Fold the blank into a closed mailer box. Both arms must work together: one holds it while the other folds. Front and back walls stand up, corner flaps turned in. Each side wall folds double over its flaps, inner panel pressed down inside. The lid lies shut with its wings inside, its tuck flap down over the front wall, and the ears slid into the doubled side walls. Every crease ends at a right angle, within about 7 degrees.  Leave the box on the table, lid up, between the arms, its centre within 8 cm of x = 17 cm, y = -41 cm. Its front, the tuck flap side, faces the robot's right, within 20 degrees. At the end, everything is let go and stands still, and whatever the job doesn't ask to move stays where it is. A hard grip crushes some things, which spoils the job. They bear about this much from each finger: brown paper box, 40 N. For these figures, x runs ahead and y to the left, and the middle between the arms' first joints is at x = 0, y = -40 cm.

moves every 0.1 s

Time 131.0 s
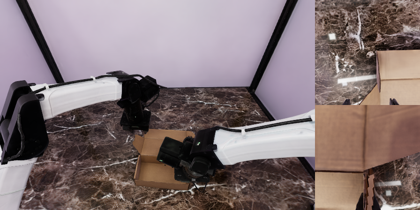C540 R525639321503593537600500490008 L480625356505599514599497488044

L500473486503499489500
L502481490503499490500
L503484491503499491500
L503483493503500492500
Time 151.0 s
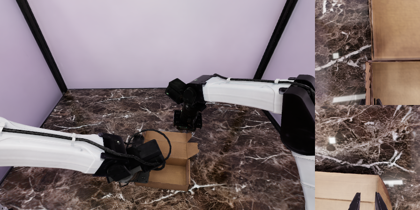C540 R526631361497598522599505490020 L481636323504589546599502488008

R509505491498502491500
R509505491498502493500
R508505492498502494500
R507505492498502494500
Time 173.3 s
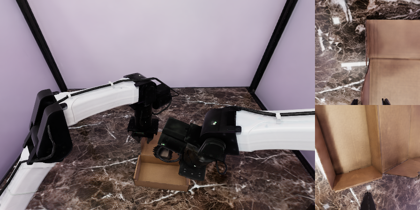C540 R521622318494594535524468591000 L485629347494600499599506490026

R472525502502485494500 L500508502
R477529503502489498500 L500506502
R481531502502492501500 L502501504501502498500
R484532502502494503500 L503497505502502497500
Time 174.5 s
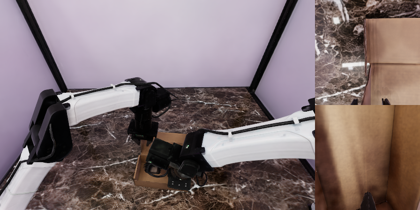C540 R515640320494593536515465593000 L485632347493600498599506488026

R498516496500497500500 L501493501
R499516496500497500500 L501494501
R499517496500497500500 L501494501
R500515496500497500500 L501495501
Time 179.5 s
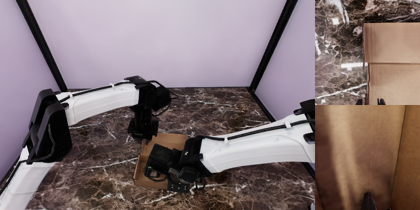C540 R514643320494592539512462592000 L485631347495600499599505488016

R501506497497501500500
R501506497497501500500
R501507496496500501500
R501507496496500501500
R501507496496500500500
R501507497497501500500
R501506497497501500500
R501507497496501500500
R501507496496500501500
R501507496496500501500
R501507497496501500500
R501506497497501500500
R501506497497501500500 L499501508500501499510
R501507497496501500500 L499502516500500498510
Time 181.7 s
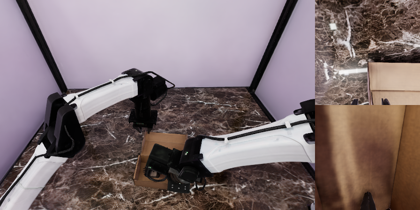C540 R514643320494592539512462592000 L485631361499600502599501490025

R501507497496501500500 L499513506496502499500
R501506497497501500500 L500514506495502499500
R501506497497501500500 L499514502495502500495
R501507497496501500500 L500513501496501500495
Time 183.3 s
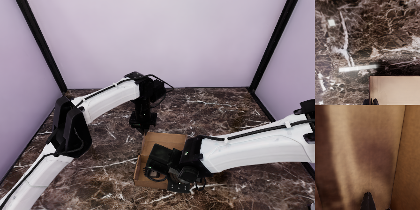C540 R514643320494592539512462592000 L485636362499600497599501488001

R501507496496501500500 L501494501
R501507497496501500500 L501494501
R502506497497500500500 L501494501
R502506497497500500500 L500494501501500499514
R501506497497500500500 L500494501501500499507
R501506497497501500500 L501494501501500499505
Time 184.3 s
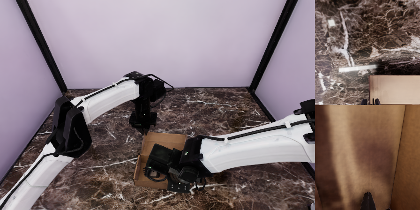C540 R514643320494592539512462592000 L485636362499600497599501489005

R502506497497500500500 L500496501501500499511
R502506497497501500500 L500498500500500500511
R502506497497501500500 L500500500500500500508
R502506497497501500500 L500503499
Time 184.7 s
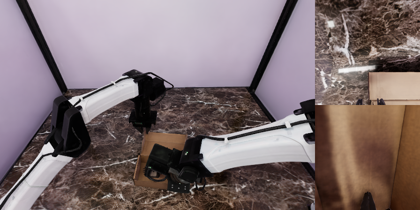C540 R514643320494592539512462592000 L485634362500600498599500489015

R502506497497500500500 L500503500
R501506497497500500500 L500503500
R501506497497500500500 L499503500
R502506497497501500500 L500503499
R502506497497501500500 L500503499
R501506497497501500500 L500503499
R502506497497500500500 L499503500
R501506497497500500500 L499503500
R502506497497500500500 L500503500
R502506497497501500500 L500503499
R501506497497501500500 L500503499
R502506497497501500500 L499503500
R502506497497500500500 L500502500
R502506497497500500500
R502506497497501500500
R502506497497501500500 L500492500500500500505
R501506497497501500500 L500483501500500499505
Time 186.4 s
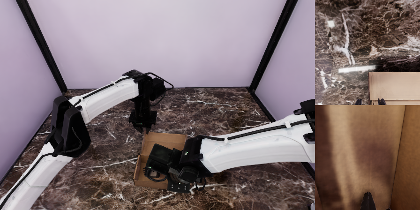C540 R514643320494592539512462592000 L485633362500600499599499489018

R501506497497500500500 L500474500500500496505
R502506497497500500500 L497472497498500495500
R502506497497500500500 L485480490494501490500
R502506497497501500500 L478476490495501482500
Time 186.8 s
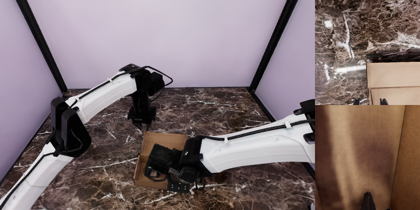C540 R514643320494592539512462592000 L483630360502600494599497489021

R502506497497501500500 L471478488497501474495
R502506497497501500500 L479470497505500464495
R502506497497500500500 L490484498507501461492
R501506497497500500500 L496500495506502462492
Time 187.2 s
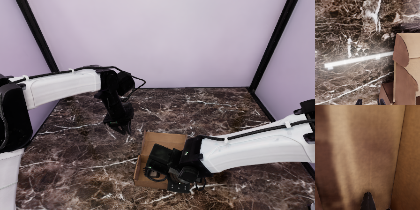C540 R514643320494592539512462592000 L469625353526596490596474494014

R502506497497500500500 L504513495504503463493
R502506497497501500500 L508516496504503464495
R502506497497501500500 L514504504505503471495
R502506497497501500500 L519499507506503470495
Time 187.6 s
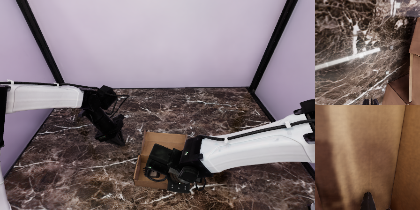C540 R514643320494592539512462592000 L466635348548587487587451497001

R502506497497500500500 L521495509507503470500
R501506497497500500500 L517496504505503474500
R502506497497501500500 L515496505504502476500
R502506497497501500500 L518493508505502477506
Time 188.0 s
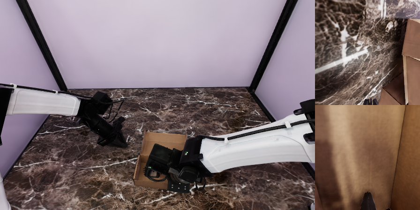C540 R514643320494592539512462592000 L468638348563576488577436497000

R502506497497501500500 L517495507504502478500
R502506497497500500500 L514496505503502481500
R502506497497500500500 L513497505502502483500
R501506497497500500500 L513500504500501485500
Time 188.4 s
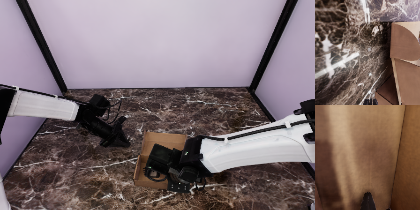C540 R514643320494592539512462592000 L471637349573567490567426494000

R502506497497501500500 L513503502499501486500
R502506497497501500500 L511504501498501488500
R501506497497501500500 L509502501498501490500
R502506497497500500500 L507499502499501492500
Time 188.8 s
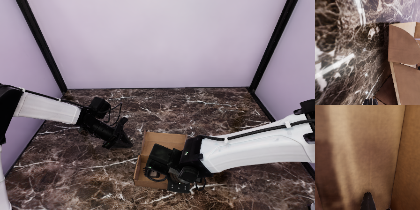C540 R514643320494592539512462592000 L473639349578562490562422494000

R502506497497500500500 L505498501499501494500
R501506497497500500500 L504499500498501495500
R502506497497501500500 L503500499497501495500
R502506497497501500500 L502501499498500496500
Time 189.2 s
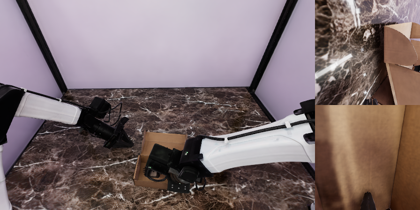C540 R514643320494592539512462592000 L474639349579560489559420494000

R502506497497501500500 L501500500498500497500
R501506497497500500500
R501506497497500500500
R502506497497500500500
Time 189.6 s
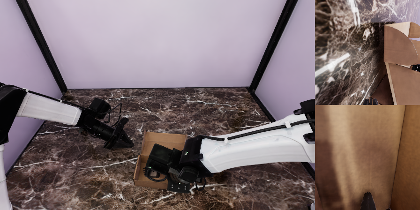C540 R514643320494592539512462592000 L474639349581558488558418495000

R502506497497501500500
R502506497497501500500
R502506497497501500500
R501506497497501500500 L511504500
R502506497497500500500 L522508499501501501500
R502506497497500500500 L530509498
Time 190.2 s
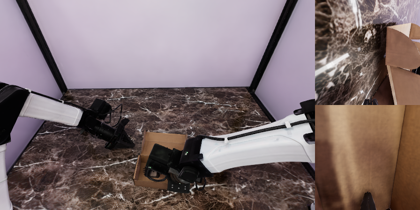C540 R514643320494592539512462592000 L476640348581557488557418497000

R502506497497500500500 L534507497
R502506497497501500500 L532501502503500501500
R502506497497501500500 L529497508505498501500
R502506497497501500500 L523493509505498501500
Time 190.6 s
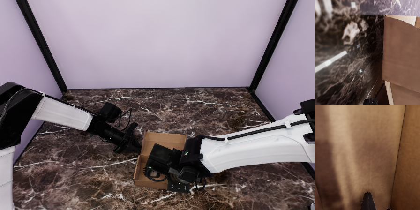C540 R514643320494592539512462592000 L484642346581557485557418497000

R501506497497500500500 L519491506505498501500
R502506497497500500500 L515486508505498501500
R502506497497500500500 L514482512505498501500
R502506497497501500500 L513476515505498501500
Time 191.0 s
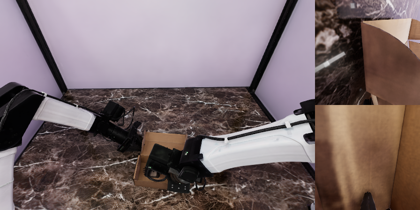C540 R514643320494592539512462592000 L488640347581556485557418497000

R502506497497501500500 L512473515504498501500
R502506497497501500500 L511471511504499500500
R502506497496500500500 L510468508504500500500
R502506496496500500500 L510465504504500499500
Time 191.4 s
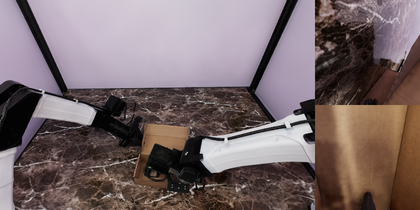C540 R514643320493592539512462592000 L489636349581557486557418498000

R502506496496500500500 L511459502504500498500
R501506495496500500500 L512454497505500498500
R501506495496500500500 L514450493506500499500
R501506495496500500500 L516449489507501499500
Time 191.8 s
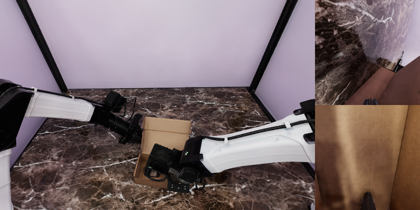C540 R514643320493592539512462592000 L490630349581557486557418500000

R501506494496500500500 L517451485507501500500
R501506494496500500500 L516457481506501501500
R501506494496500500500 L513462479505500502500
R501507495496500500500 L512466477504501501500
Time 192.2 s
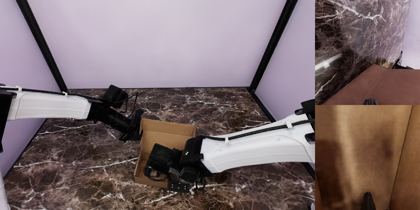C540 R514643320493592539512461592000 L492623346580559489560420498000

R501507495496500500500 L512469475504502500500
R502509495496500499500 L512473475503503500500
R502510495496500499500 L510477476502503500500
R502511495496500499500 L509481475501503500500
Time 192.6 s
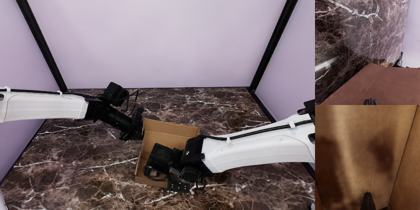C540 R514642320492592540512461592000 L493620344578561491561421497000

R502511496496500499500 L510481473501504499500
R502511496496500499500 L510481471501505499500
R502511496496500499500 L511482471501505498500
R502511496496500499500 L511483472501506498500
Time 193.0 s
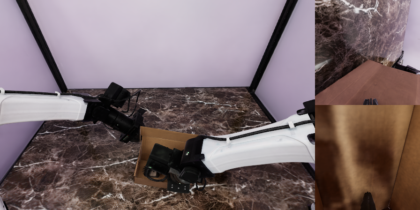C540 R513642320492592539512462592000 L495619340577562490562422497000

R503510496496500498500 L507485481501504498500
R503510496496500498500 L505485488502503498500
R503510496496500499500 L505485489502502497500
R503510496496500499500 L506485489502502497500
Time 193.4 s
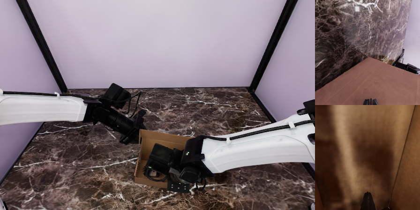C540 R513642320492592539512462592000 L495619339577563489563422497000

R503510496496500499500 L506485489502502497500
R503510496496500498500 L506485491503502497500
R503510496496500498500 L504487495503502497500
R502511496496500498500 L502491500
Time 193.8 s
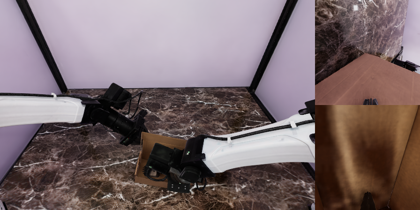C540 R514642320492592539512462592000 L496616336578562488562422495000

R503512496496500498500 L501494501
R502512496496500498500 L501496502
R502512496496500498500 L501497502
R502512496496500498500 L501497502
R502512496496501498500 L501497501
R502512496496500498500 L501497501
R502512496496500498500 L501497501
R502512496496500498500 L501497501
R502512496496500498500 L501498501
R502512496496500498500 L501498501
R502512496496500498500 L501498501
R502512496496500498500 L501498501
R502512496496500498500 L501498501
R502512496496500498500 L501498501
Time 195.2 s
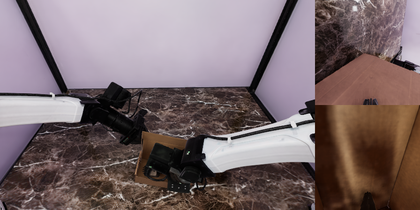C540 R514642320492592539512462592000 L496615336578561489561421494000

R502512496496500498500
R502512496496500498500
R502512496496500498500 L497504501
R502512496496500498500 L493509502500500499500
R502512496496500498500 L489513503
R502512496496500498500 L485518503
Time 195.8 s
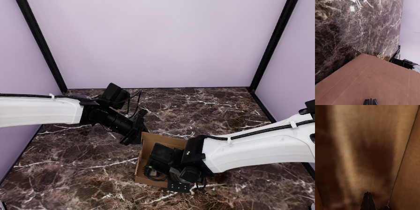C540 R514642320492592539512462592000 L496615336580559488559419492000

R502512496496500498500 L486519504498499502500
R503511496496500498500 L488518504499499504500
R503510496496500499500 L491515508496503506500
R503510496496500499500 L492515511493506508500
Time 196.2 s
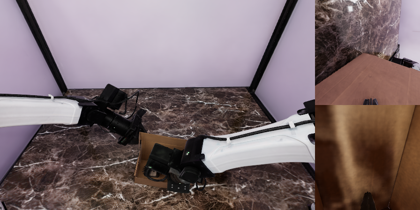C540 R513643320492592539512462592000 L495615337581557487556418490000

R502504496496500498500 L495513513488510510500
R502495498498501498500 L496518512485513513500
R498488499 L495529502480514517500
R494481498 L493533492478515519500
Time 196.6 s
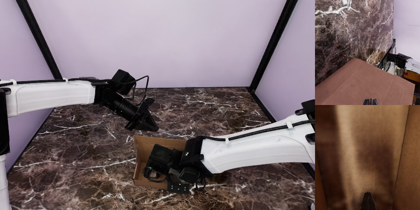C540 R513643319492593537511464593000 L500609345579556475554417485000

R492472496 L494532484477515520500
R491463496502502499500 L495529478477514519500
R491454490505501500500 L490529478480510518500
R492448484509501499500 L486531476483506516500
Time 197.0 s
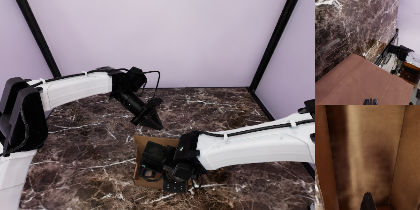C540 R510638316494593535510466593000 L503609344572558461557419485000

R494448477514502499500 L483531479485503515500
R494447473519503499500 L484529486488501514500
R497453480518504501500 L486528489490501513500
R496461484519505501500 L487528491491501512500
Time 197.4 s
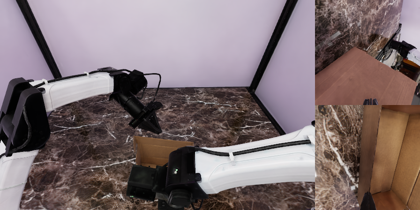C540 R507631305495590544504456590000 L501611342569558457560421488000

R496469490519506502500 L488526493492500511500
R495473492520506502500 L490520495494500509500
R494479493518505502500 L492511496497500507500
R495486497517504501500 L493505498499500505500
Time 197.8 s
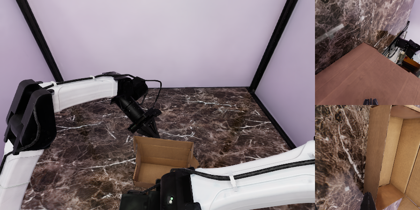C540 R505629299496584554505446584000 L499616340564560452565424493000

R496487503516504501500 L496501500500499503500
R495486507515504502500 L498500502
R494486506514503503500 L500499502
R493485505514503503500 L501498502
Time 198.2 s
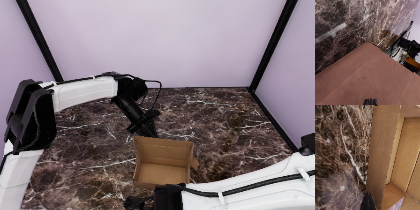C540 R505632298499579561505439579000 L499617339563561452567426493000

R492485504513502503500 L501498501
R491485504513502503500 L501498501
R493483505511502503500 L501498501
R494480506510502504500 L501498501
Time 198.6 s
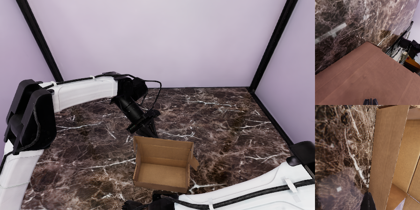C540 R504634297500576565505435576000 L499617339563561452567426493000

R495478507509501504500 L501498501
R496477507508501504500 L501498501
R496478506507501504500 L501498501
R496479505507501503500 L501498500
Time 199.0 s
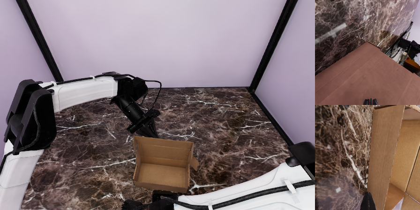C540 R503633298500574567506433574000 L499617340563561453567426493000

R496480505506501503500
R497484504505500503500
R500490503503500501500
R501494502
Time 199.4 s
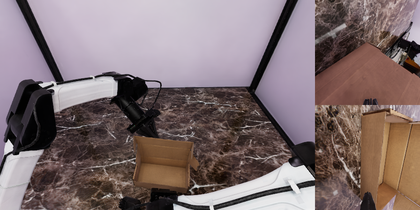C540 R502630299499571571507430571000 L499617340563561453567426493000

R501495500
R500496499
R499496499
R499497499
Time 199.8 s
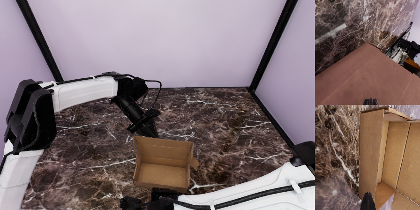C540 R503629299499570571507429570000 L499617340563561453567426493000

R499498499
hold
hold
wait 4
R508497500499503507514
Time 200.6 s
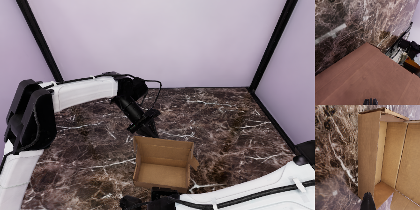C540 R503628299498570571508429570001 L499617340563561453567426493000

R517492500499506514507
R525488501499509521507
R525486502499511525500
R521488504499512527507
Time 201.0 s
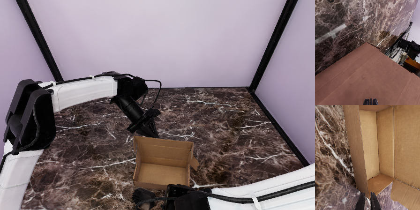C540 R511623299491570571525433570010 L499616340563561453566426493000

R520493506500512526505
R520496508500512525508
R520495510501512526505
R518494512501513526508
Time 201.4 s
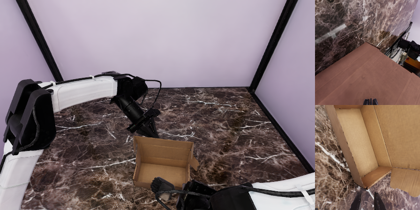C540 R518620300482568571547442567018 L499616340564561453566426493000

R518494515501513527505
R517495517501514527508
R518497519502514526505
R516496521502514526508 L494511498500502500500
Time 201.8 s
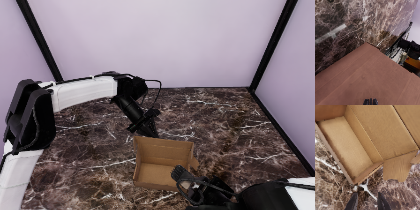C540 R525618303473563573566457561027 L499616340563561453567426493000

R516497522502514526505 L488522496
R515498522501513526508 L481534497
R514498522501513525506 L477538501
R508499518501510520500 L482528507503502497500
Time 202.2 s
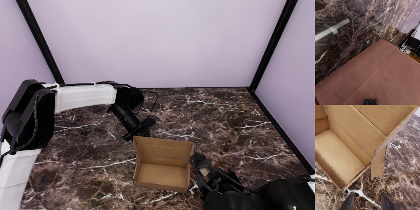C540 R531616308468556576581474553036 L493626337561561450569428496000

R499504520501510520500 L486523506505502496500
R493509522501510520500 L490521503505502496500
R493511519501509516500 L493519498503502497500
R491512519501506511500 L495512498503502497500
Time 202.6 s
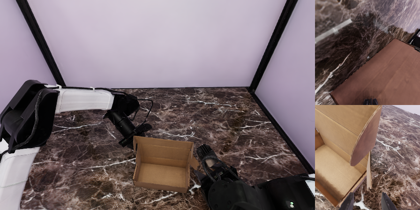C540 R530617313465550579588488546036 L489633336561561450568427494000

R489512517501503506500 L498505501504501497500
R491514517501502503500 L498502499503501497500
R493515515 L498501499503501498500
R494514508
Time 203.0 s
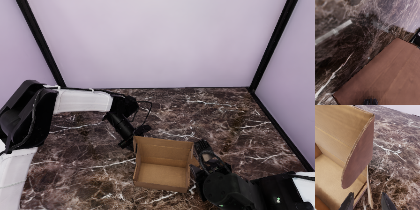C540 R528618318466547582591493542036 L489633335562561451567426493000

R495514507 L499501500
R496515507499498497500 L499501499
R496518508499498497500 L499502498
R497519509499498496500 L499501498
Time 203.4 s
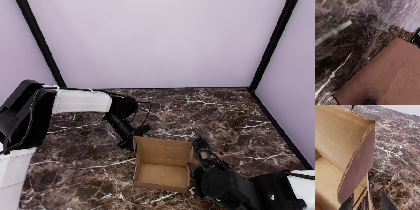C540 R527619320466546582591494542036 L488633335562561451567426492000

R496517507499498497500 L500501498
R497515505499498497500 L500501498
R498514503499498497500
R499513502499498497500
